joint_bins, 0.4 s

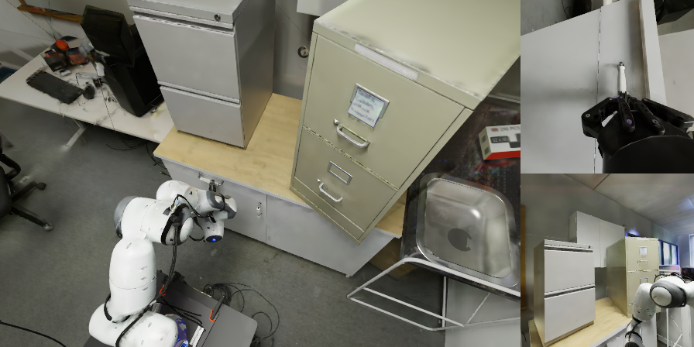R joints 11 38 -3 -125 150 119 -72, 662 200 -89, 80 55 -24, 27 2 96, 13. Camera 104 -367 1109, 49 25 -83, 43 -90 -1

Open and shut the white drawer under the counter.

122 115 134 98 132 114 114 0
